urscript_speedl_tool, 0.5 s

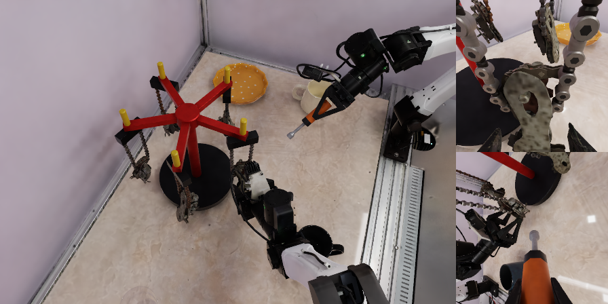R 233 666 557, -69 62 -37, 29 70 65, 24. L 50 783 418, -38 34 86, 91 0 41, 60. Camera 885, 0 83 55, 100 0 0

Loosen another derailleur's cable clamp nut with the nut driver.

speedl(in_tool([0.000, 0.000, 0.000, 0.00, 0.00, 0.00]), a=5) # right
rq_move(255) # right
speedl(in_tool([0.002, 0.000, 0.001, 0.00, 0.00, 0.00]), a=5) # left
rq_move(92) # left
